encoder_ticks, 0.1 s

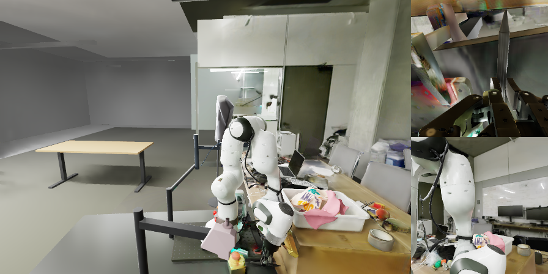R joints -32 4 -11 -172 5 162 141, 163 -161 115, -20 17 -96, -13 -98 -14, 10. Camera -115 -976 913, -1 98 -20, 100 1 0
1679,2094,1928,87,2105,3887,3649,10

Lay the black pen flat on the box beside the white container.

1673,1942,1912,81,2020,3748,3720,0
